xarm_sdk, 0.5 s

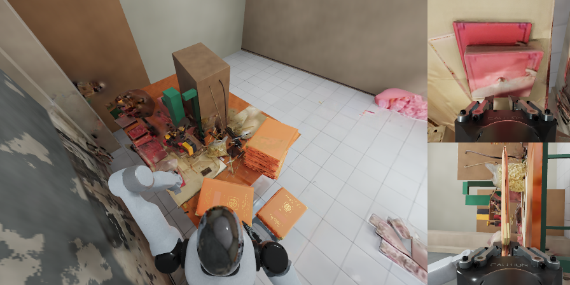R 176 -135 51, 77 62 12, 10 7 -99, 14. L 497 366 43, 57 34 -75, -51 86 0, 27. Camera -49 -1 1111, 62 4 -79, 3 -100 -3
right.set_servo_cartesian([176.1, -135.2, 51.5, -82.9, -0.7, -51.2])
right.set_gripper_position(117)
left.set_servo_cartesian([497.4, 366.3, 43.1, -180.0, 41.3, -149.1])
left.set_gripper_position(229)

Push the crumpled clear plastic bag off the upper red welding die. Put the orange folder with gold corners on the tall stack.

right.set_servo_cartesian([230.0, -223.4, 133.2, -70.8, -0.4, -68.3])
right.set_gripper_position(0)
left.set_servo_cartesian([511.2, 373.9, 43.8, -179.8, 38.1, -148.9])
left.set_gripper_position(453)
